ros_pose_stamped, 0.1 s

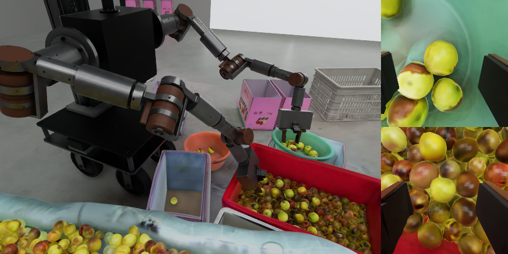R 716 -19 226, 48 21 -85, 14 -98 -16, 50. L 797 275 274, 9 -35 -93, -92 -40 6, 57. Base. Camera 741 -725 952, -35 75 -56, 90 43 0
right_pose: {position: {x: 0.7155, y: -0.0187, z: 0.2259}, orientation: {x: -0.961, y: -0.046, z: -0.254, w: 0.096}}
right_gripper: {position: 0.0503}
left_pose: {position: {x: 0.7970, y: 0.2753, z: 0.2738}, orientation: {x: 0.826, y: -0.535, z: 0.133, w: 0.123}}
left_gripper: {position: 0.0566}
base: {forward: 0.0000, left: 0.0000, turn_left: 0.000}

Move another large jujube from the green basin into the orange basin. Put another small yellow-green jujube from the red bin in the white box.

right_pose: {position: {x: 0.7178, y: -0.0138, z: 0.2157}, orientation: {x: -0.960, y: -0.028, z: -0.264, w: 0.086}}
right_gripper: {position: 0.0502}
left_pose: {position: {x: 0.7971, y: 0.2718, z: 0.2620}, orientation: {x: 0.809, y: -0.559, z: 0.134, w: 0.119}}
left_gripper: {position: 0.0561}
base: {forward: -0.0001, left: 0.0001, turn_left: 0.000}
